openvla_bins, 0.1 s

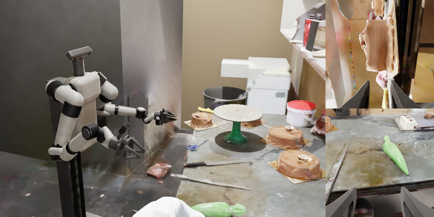R -94 188 1471, 92 33 -21, -32 32 -89, 49. L 78 60 2282, 96 10 -26, 0 94 35, 23. Base. Camera 871, 0 -94 -34

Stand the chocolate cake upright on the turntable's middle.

128 128 128 128 128 128 142 133 130 131 126 128 126 71 128 128 128
